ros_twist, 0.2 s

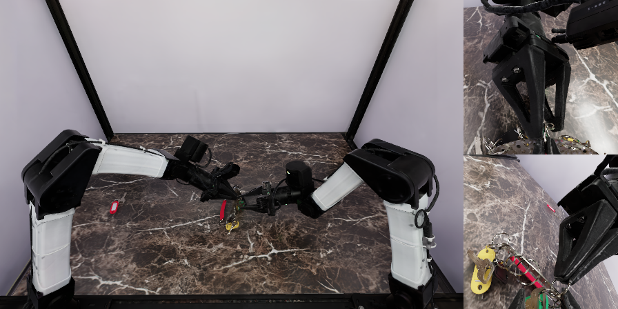R 280 -37 73, -5 98 -18, 70 16 69, 32. L 287 -5 94, -16 -85 -51, -98 17 1, 2. Camera -171 2 656, 76 0 -65, -1 -100 0

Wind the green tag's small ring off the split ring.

right_twist: {linear: {x: 0.000, y: 0.001, z: 0.002}, angular: {x: 0.00, y: 0.00, z: 0.00}}
right_gripper: {position: 0.031}
left_twist: {linear: {x: 0.000, y: 0.000, z: 0.000}, angular: {x: 0.00, y: 0.00, z: 0.00}}
left_gripper: {position: 0.000}
